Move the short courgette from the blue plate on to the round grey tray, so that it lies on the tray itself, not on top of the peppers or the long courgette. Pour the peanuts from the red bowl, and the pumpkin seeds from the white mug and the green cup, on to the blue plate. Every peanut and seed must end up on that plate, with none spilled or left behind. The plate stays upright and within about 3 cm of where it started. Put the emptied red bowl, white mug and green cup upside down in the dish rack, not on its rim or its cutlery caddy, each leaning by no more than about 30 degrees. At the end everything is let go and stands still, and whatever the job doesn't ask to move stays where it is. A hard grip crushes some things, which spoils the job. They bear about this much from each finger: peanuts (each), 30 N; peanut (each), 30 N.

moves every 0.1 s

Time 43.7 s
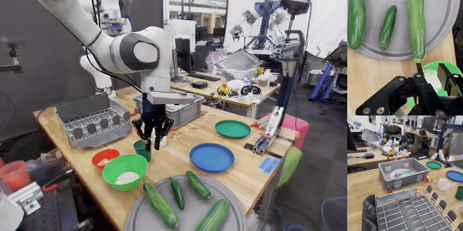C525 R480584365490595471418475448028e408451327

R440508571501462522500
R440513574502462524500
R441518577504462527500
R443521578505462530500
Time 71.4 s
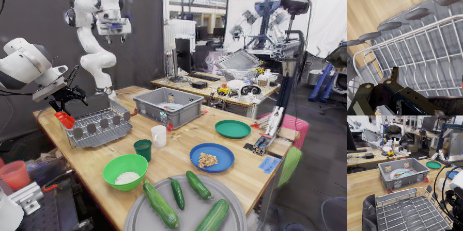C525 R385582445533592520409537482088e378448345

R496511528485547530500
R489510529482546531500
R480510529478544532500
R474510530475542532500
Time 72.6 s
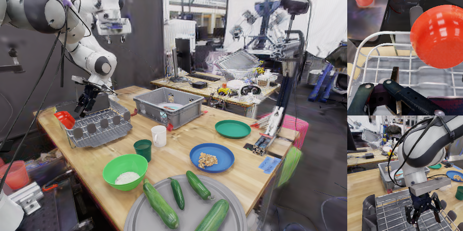C525 R371592455450572452432503573088e402480385

R486487515499503506500
R488486512501502504500
R489486510501502504500
R490488508501502504500
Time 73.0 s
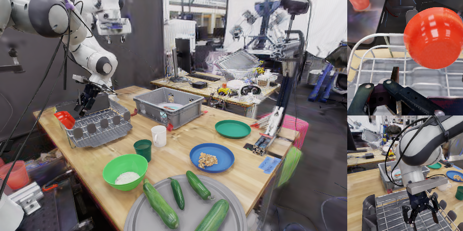C525 R369591457448570452433502574088e402482387

R492491506501502503500
R496495503
R498498501
hold
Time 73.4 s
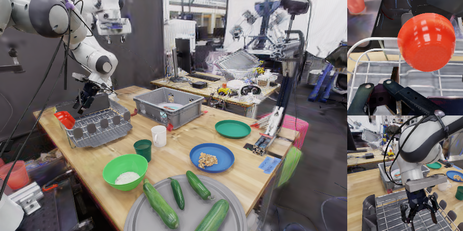C525 R368589458446570453434500575088e402482387

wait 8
R498502498
R496504498
R491508496500499500500
R486512494
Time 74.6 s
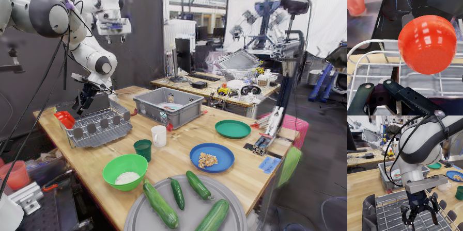C525 R367590457446569452434500575088e402482387

R484515493
R484518493500499500500
R487517494
R489516496
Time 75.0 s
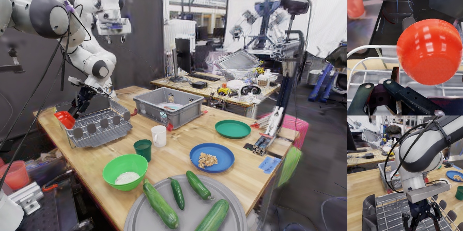C525 R363593454446568450433501574088e402482387

R492513498
R494511500
R495508501
R496507501
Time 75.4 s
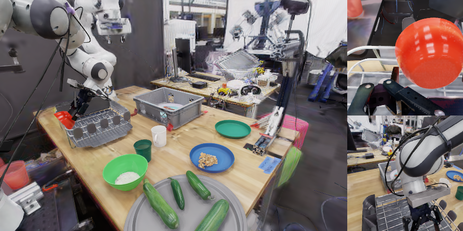C525 R361595453445567450433501574088e402483387

R497506501
R497506501
R497505501
R497505501
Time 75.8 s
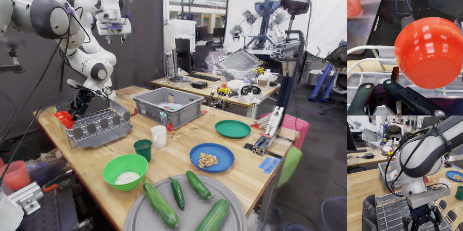C525 R361595453445568451433500574088e402483387

R498504501
R499503500
hold
R502501501
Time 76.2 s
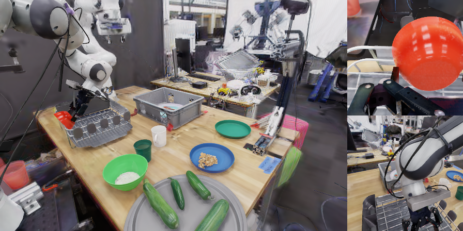C525 R360597453446568451433500574088e401483387

R503500501
R503500501
R503500501
R503500501
R502500501
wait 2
R500498500
R500498500
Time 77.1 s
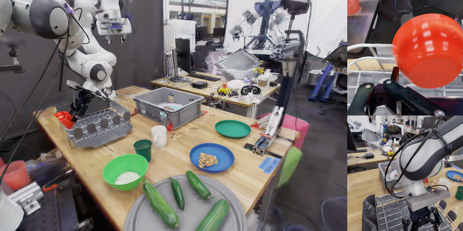C525 R360597453446569451433500575088e401483387

R500498500501500500460
R500498500500500500460
R500498499500500500460
R500499499500500500460
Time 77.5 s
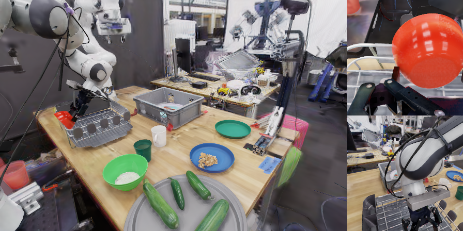C525 R360597454446569452433500574087e401482387

R500499499500500500460
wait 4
R500497499
R501495499
R503486501
R505478502
R508470505502498500490
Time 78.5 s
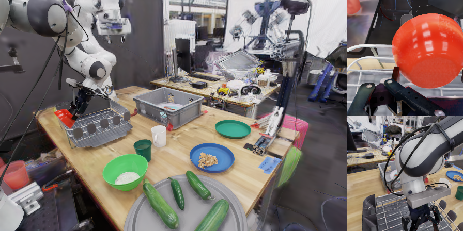C525 R361595454447570452433500574087e401481387

R511465508504497499490
R513470513511491497490
R514477516517485494490
R515489522524479491490
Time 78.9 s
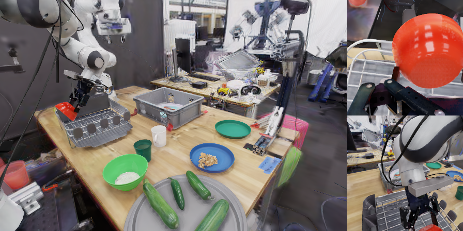C525 R365586459453577457426493567087e398475383

R513499528529476489490
R514506534532474488490
R515509538533473488490
R518510544533473488490
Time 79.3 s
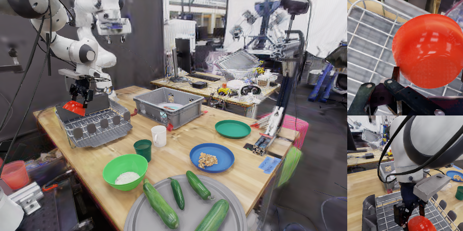C525 R368586469470591473413485546087e395471380

R521510548533473488490
R522510552533473488490
R521510554533473488490
R520510553532473488490
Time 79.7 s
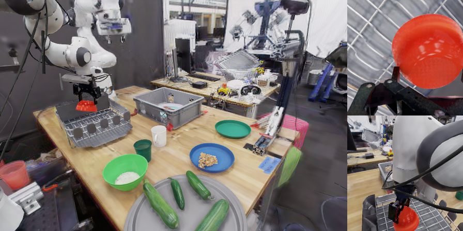C525 R375589487487599505402487512087e394469379

R520510552532473488490
R518511549527477490490
R515512547523481492490
R510512539515487495490
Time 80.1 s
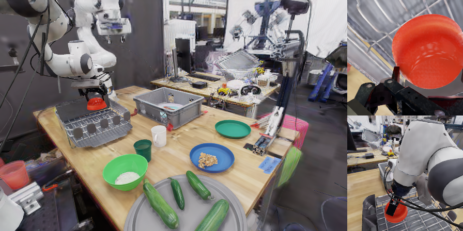C525 R381589499494596528401497489087e395470380

R506511532509492497490
R502509524505495499490
R499506520503497500490
R498505516
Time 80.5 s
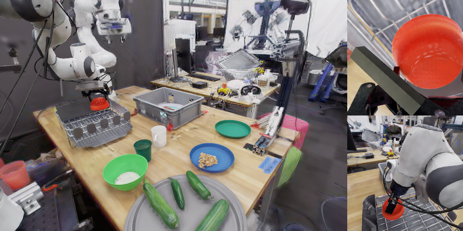C525 R383591503494594534402500483087e396473382

R498505514
R498506512
R498506512
R498506510
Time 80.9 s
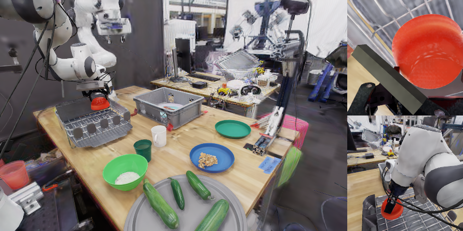C525 R383591505494594535402501482087e396474382

R498505508
R498503505
R498500502
R499498500
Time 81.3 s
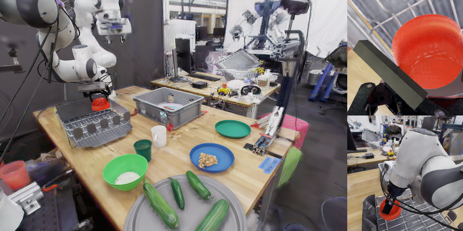C525 R382593507493593535402500481087e397476384

R499497499
R500498498
R501499497
R501499497
R501499497
R501499497
R501499497
R501499497
R501502497
R501505497
R501514497
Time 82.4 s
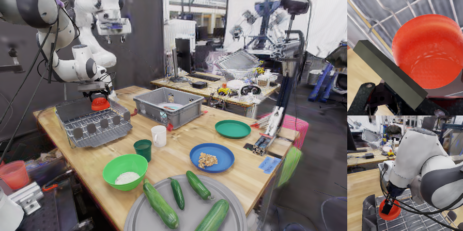C525 R382593507493593535402500481086e397477384

R501523498
R501529499
R500533501
R499529503
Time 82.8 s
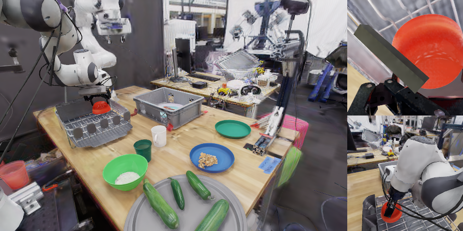C525 R382599506493594534402500480086e398479386

R498524504
R498516506
R499510507
R499506508
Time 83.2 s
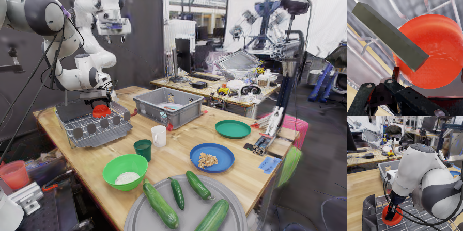C525 R382603505492594534402499480086e398481387

R500504508
R500504508501501499514
R500505507
R499505507
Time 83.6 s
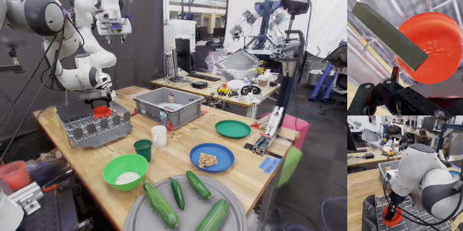C525 R382603505493594534402500481088e398481388

R499505506
R499504505
R500503503
hold
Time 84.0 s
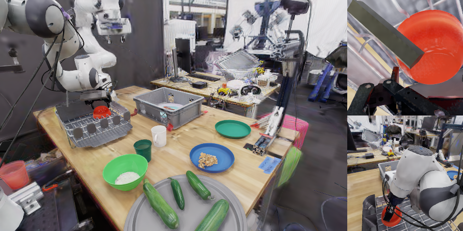C525 R382605507494593535402500481088e397483389

hold
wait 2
R500494498
R500490497
R500480496
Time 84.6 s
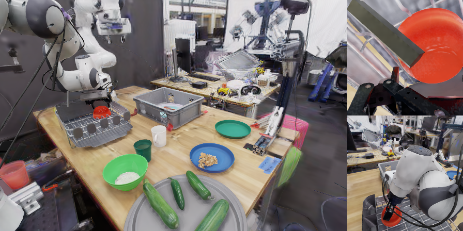C525 R382604508494593535402501481088e397483389

R500470493
R500468491
R500470488
R505477481
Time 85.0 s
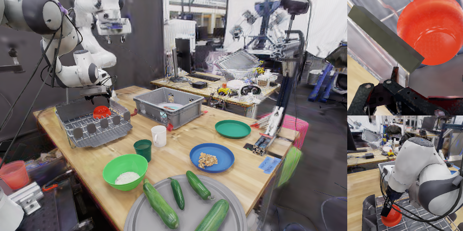C525 R382597510494592538402502481088e397480387

R509483477497500501500
R524482466493499499500
R537480457490497498500
R553476448483494494500
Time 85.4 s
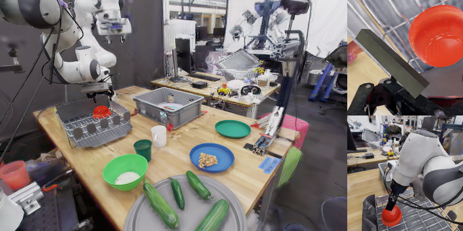C525 R390594505496594534402503482088e400476383

R562473441478492492500
R566474437474490491500
R565475438472489491500
R563479441472488491500
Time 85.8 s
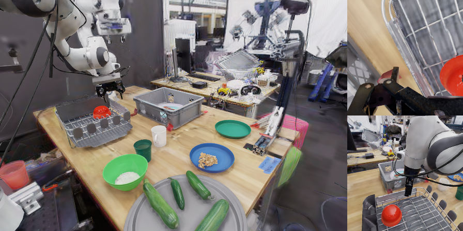C525 R410589491505599513403508475088e403471377

R562482444472488492500
R565487446473488491500
R568491447473488491500
R568496448472488491500
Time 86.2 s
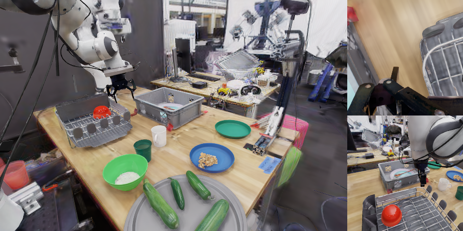C525 R434584473518597484408511463088e405471376

R568502450471488492500
R565512452469488491500
R563520454467487490500
R553529461466487490500
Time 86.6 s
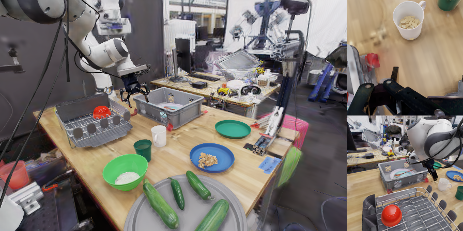C525 R454585459531587462413510452088e408476379

R543534467466487490500
R527531479472490493500
R516524487479493496500
R506512495487496499500
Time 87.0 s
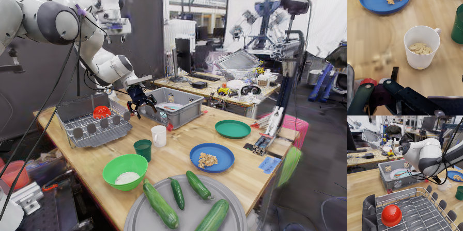C525 R465596450546569444419505441088e408489388

R502501498492498501500
R500495498495499502500
R499493498496499503500
R498494496496499503500
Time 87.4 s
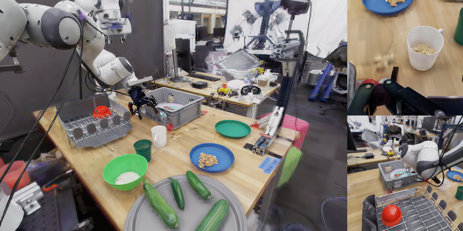C525 R467597451547566442420505440088e408492390

R497496495496499503500
R497498496496499503500
R496499497498500502500
R497500499
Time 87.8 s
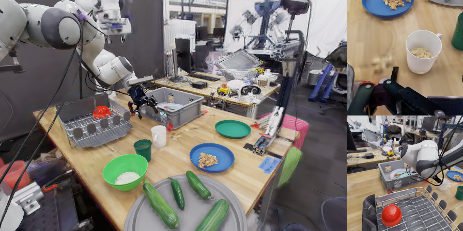C525 R467596450547565441421501439088e408492390

R497501500
R497502500
R498502500
R498502500
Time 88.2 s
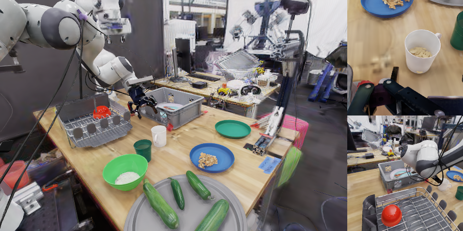C525 R466596450547565440421501439088e408492390

hold
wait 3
R502503497498500499500
R504506494497500498500
R511517486493500495500
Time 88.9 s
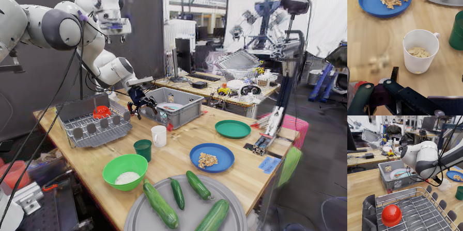C525 R466597448546564439420499440088e408494391

R519526479490499492500
R527534472489499490500
R532539468489499489500
R531535469492499490500
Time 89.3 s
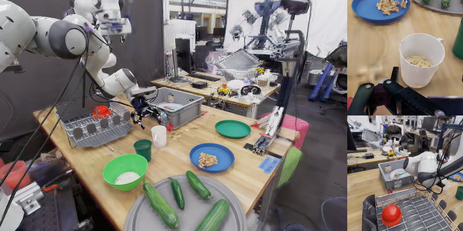C525 R472607439549555432420497440088e410500393

R530528473495499492500
R524518481499499494500
R521512487501498496500
R516507492503498497500
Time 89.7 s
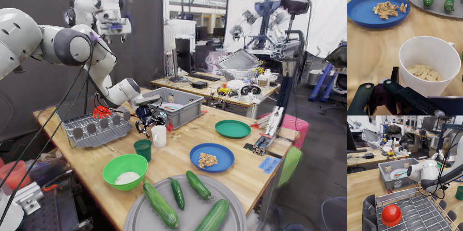C525 R477614432550549429420497441088e411505393

R513505495503498497500
R509503496503498497500
R507502497503498497500
R506502498502498497460
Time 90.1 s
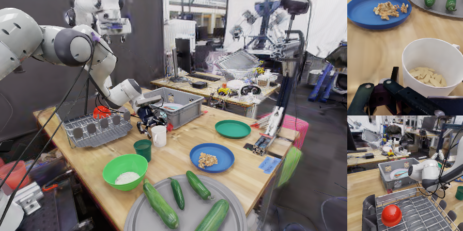C525 R479614432550550429419497441087e412505393

R505502498502498497460
R505502498502498497460
R504502497502498498460
R503502497502499499460
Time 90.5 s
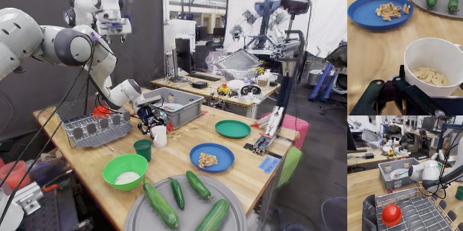C525 R479614432552549430420499440071e412505393

R502502497502499499460
R502502497502499500460
R501502498
R501502498
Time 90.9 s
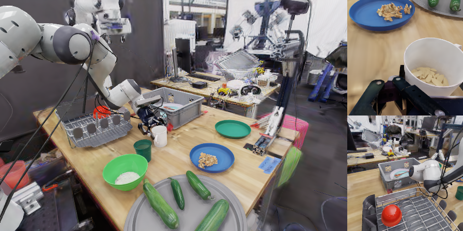C525 R480614432553550431421500439071e412504393

R500502498
R500502499
R500498499
R499495500
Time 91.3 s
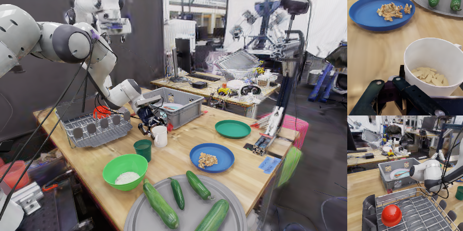C525 R480614431553550432421500439071e413502392

R502479500
R504463499
R515442498
R524425498
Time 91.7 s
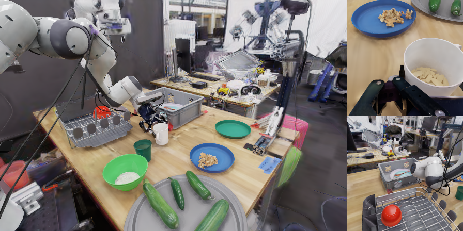C525 R483608431553551432420502439071e413499390

R540424495498503501490
R552429490498505502490
R561449488502508506490
R564467490507509510490
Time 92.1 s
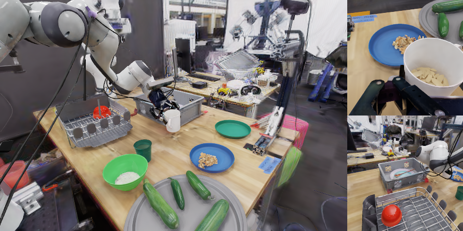C525 R499591428550554432418504443071e418492384

R559488494518510517490
R553502499527509521490
R543514503535508524490
R535519505539507526490
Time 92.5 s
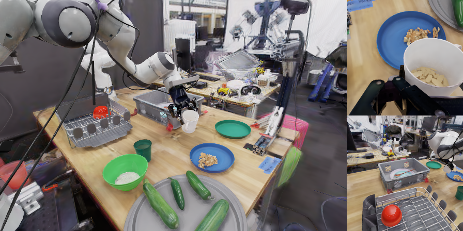C525 R517595424531579447412504453071e429491374

R523520507538504524490
R514521508536502522490
R503516509527499517490
R495511510519498513490
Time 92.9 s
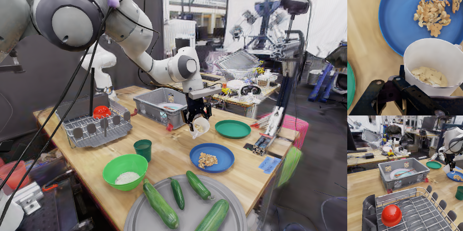C525 R525603423513597478408503460071e440490361

R490503512510497508490
R489498513505496506490
R490494512502495504490
R492493510501496504490
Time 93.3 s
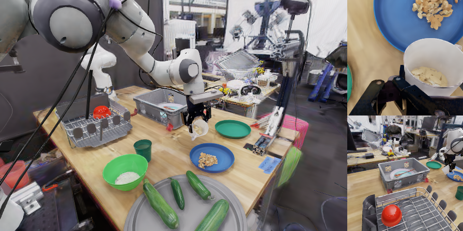C525 R524605425510598484408502460071e441490358

R495492507501496503490
R497492506500496503490
R498492504500497502490
R499493502
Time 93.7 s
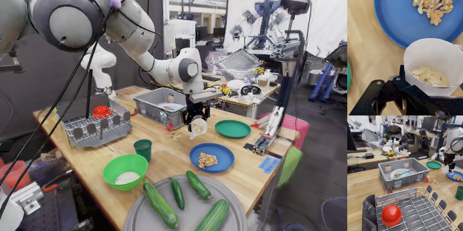C525 R523604426509599485409502458071e441490358

R500495501
R500497500
R500499500
hold
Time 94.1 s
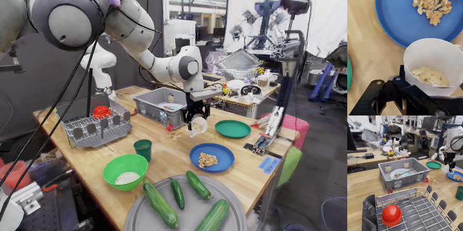C525 R523602426508599485410501457071e441489358

hold
R500502501
R501502501
R501502500
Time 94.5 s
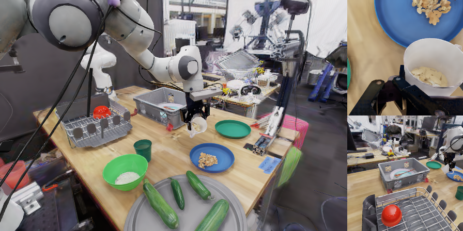C525 R522602426508598484410500457071e441489358

R501502500
R501502500
R501502500
R502504499503500501490
R503506498506500503490
R505511494515500507490
R508516491524499511490
R510520486533499514490
